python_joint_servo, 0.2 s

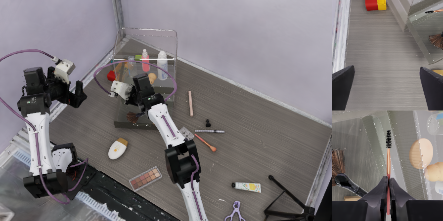R joints 54 133 124 -32 -9 -53, 363 202 149, 30 70 -65, 83 14 53, 4. L joints 42 41 63 -59 36 25, 194 365 275, 87 1 -50, 0 -100 -1, 89. Camera -231 -288 1215, 47 28 -84, 51 -86 0
right.servo_j([0.943, 2.318, 2.156, -0.561, -0.159, -0.927])
right.gripper.move(0.004)
left.servo_j([0.739, 0.720, 1.094, -1.029, 0.620, 0.438])
left.gripper.move(0.089)

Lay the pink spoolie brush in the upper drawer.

right.servo_j([0.953, 2.330, 2.050, -0.427, -0.180, -0.969])
right.gripper.move(0.000)
